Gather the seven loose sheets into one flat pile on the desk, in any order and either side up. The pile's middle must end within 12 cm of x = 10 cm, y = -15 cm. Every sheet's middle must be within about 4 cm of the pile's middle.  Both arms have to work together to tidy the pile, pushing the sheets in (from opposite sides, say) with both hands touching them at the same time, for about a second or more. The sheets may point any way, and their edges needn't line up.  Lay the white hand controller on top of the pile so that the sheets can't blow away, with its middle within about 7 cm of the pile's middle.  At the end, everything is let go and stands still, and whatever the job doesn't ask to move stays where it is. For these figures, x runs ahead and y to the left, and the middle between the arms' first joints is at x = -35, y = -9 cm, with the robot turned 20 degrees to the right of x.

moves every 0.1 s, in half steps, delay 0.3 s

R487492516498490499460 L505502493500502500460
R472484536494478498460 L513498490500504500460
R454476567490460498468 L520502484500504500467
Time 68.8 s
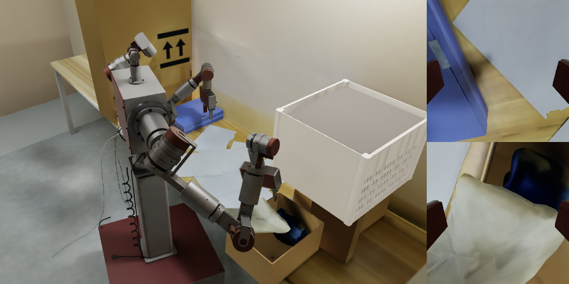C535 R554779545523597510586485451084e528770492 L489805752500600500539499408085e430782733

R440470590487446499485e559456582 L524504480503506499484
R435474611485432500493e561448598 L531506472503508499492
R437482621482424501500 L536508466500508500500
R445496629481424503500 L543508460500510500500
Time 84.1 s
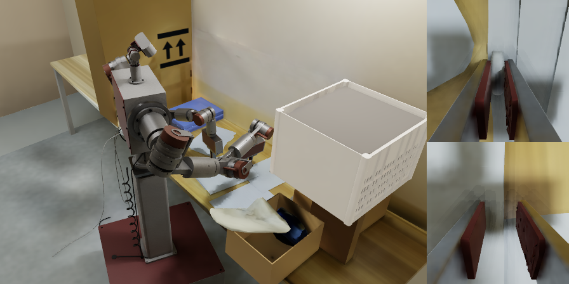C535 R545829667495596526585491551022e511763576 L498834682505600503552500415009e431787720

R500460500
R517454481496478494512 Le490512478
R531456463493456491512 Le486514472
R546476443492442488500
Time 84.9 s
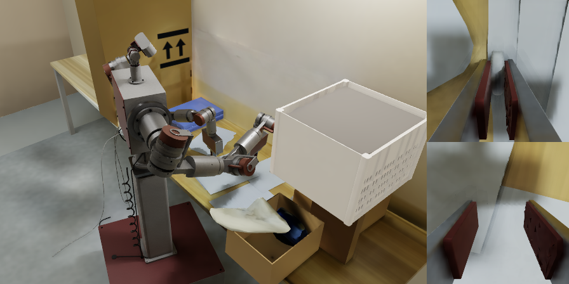C535 R552820658494598519560488579034e518759573 L498833682505600503552500414009e430788717

R557500427489428485500
R556500430489430485500
R552500435489434485500
R546506443491444485500
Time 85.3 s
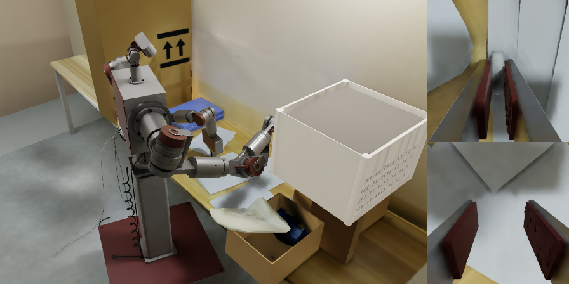C535 R564820643499600509505491599034e526758565 L499833682505600503552500414009e429789715

R542514448492450488500
R531530459495462491500e505516467
R525542467496474494500e499520471 Le493506486
R514540478497484497500 Le493506486
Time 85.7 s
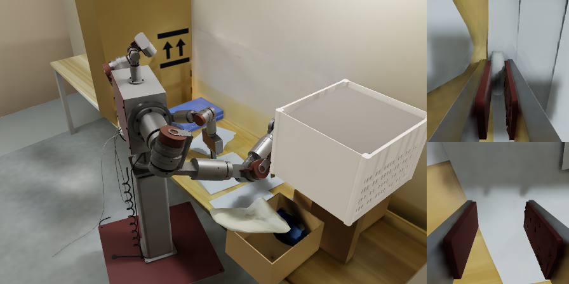C535 R574820630507600503458500591034e532758556 L499833682505600503552500414009e429789714

R510530487498492499500
R503516493
R501504498
hold
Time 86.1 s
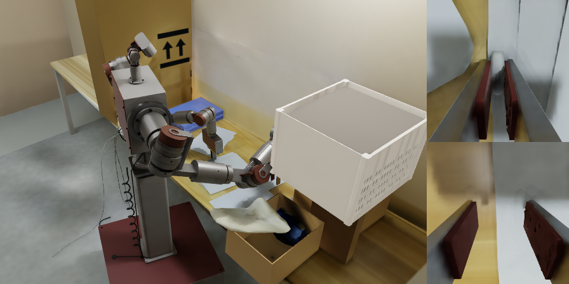C535 R579827625510599502443504582034e533761551 L499833682505600503552500414009e429790713

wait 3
R496512498
R494524498501498498500
R493526495
R495522496
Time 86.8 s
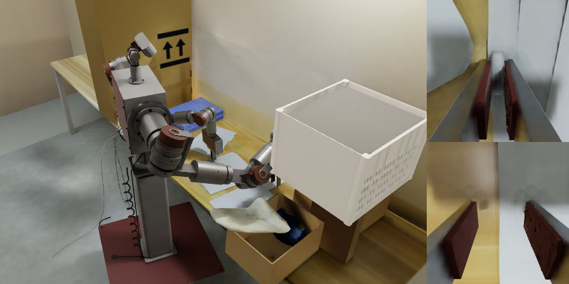C535 R579829624510599502442504581034e533761551 L499833682505600503552500414009e428790712

R499512497500498500466e509496489
R500504500500498500466e513490490
R502502496500500500483
R501502498500500500493
